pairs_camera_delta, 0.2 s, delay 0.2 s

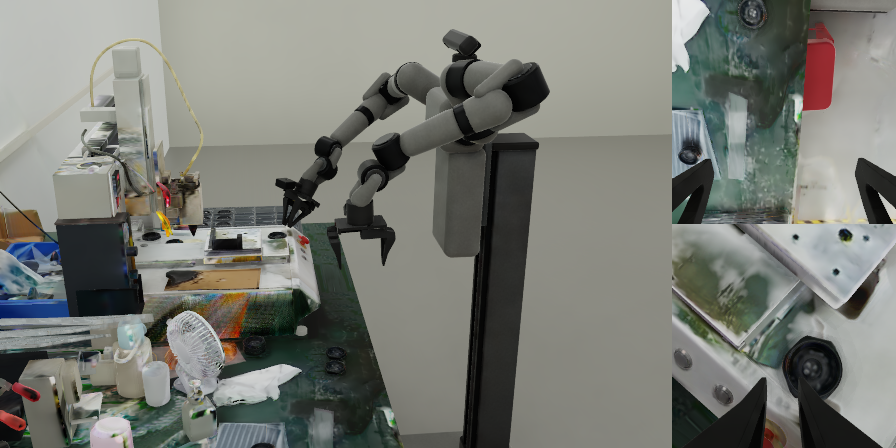R -138 -4 2149, -46 89 -7, -73 -32 61, 20. L 54 80 1582, 4 94 33, 99 -8 11, 89. Camera 931, 0 -94 -34

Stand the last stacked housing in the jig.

R: position x=-8 y=+10 z=-1 rotation rx=+0.7 ry=+6.0 rz=+2.8 grip=+1 | L: rotation rx=+0.0 ry=+0.0 rz=+0.0 grip=-1
